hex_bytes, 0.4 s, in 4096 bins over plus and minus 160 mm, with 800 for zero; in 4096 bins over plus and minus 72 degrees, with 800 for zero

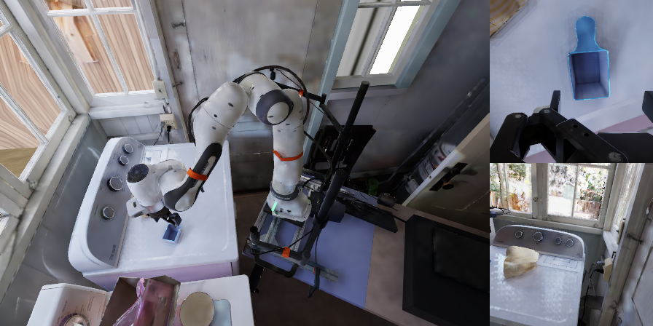R -320 908 451, 1 100 2, 95 0 -31, 83. Camera 1041, 0 76 65, 100 0 0

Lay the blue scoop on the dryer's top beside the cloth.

8008008068007FC7F90F6
